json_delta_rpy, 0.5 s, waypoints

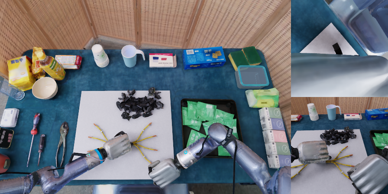R 205 -86 41, -1 0 -100, -77 64 0, 12, tips -21 94 111, -38 111 135, -48 81 99, -53 75 77, -67 75 62. L 317 84 28, 26 5 -97, 25 -97 2, 12, tips -2 93 114, 16 108 142, 21 86 90, 34 80 75, 51 84 68. Camera 222 -29 840, 37 1 -93, 1 -100 0

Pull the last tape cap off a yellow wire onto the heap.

{"right": {"position": {"x": 12.1, "y": 4.5, "z": 17.7}, "rotation": {"roll": 0.7, "pitch": -0.8, "yaw": -1.4}, "grip": 0.03, "thumb": {"thumb_x": -0.3, "thumb_y": -0.3, "thumb_z": 0.8}, "index": {"index_x": -0.1, "index_y": 0.7, "index_z": 0.3}}, "left": {"position": {"x": -1.8, "y": 3.5, "z": 8.4}, "rotation": {"roll": 0.8, "pitch": 0.6, "yaw": -0.1}, "thumb": {"thumb_x": 0.1, "thumb_y": -0.3, "thumb_z": 0.8}, "index": {"index_x": 0.0, "index_y": 0.4, "index_z": 0.2}}}
